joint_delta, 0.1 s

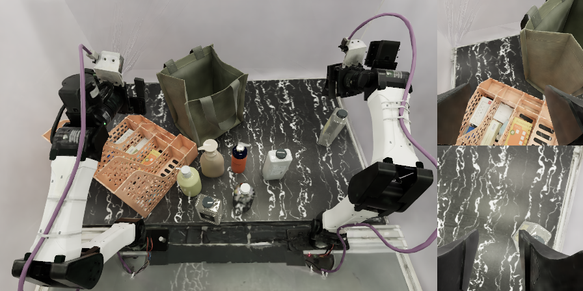R joints -13 94 101 -49 -18 -17, 424 -354 279, 76 15 -64, 21 -98 2, 49. L joints -3 63 78 -30 3 7, 342 278 371, 96 -11 -24, -14 -98 -12, 90. Camera -125 10 846, 51 2 -86, 0 -100 -2

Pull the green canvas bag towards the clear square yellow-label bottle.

R588521539533494555499
